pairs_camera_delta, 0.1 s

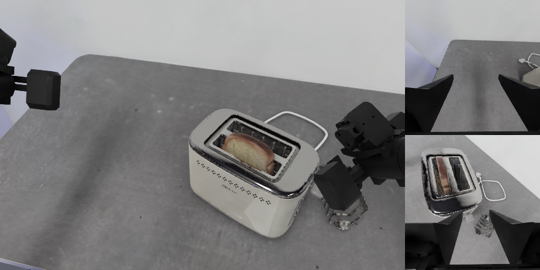R 232 44 525, -27 9 96, 81 -52 28, 51. L -316 -87 563, 12 -11 99, 99 12 -10, 86. Camera 630, 0 -69 -72

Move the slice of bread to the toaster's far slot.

R: position x=-13 y=-5 z=-1 rotation rx=-1.5 ry=-1.4 rz=-0.9 grip=+1 | L: position x=+0 y=+0 z=+0
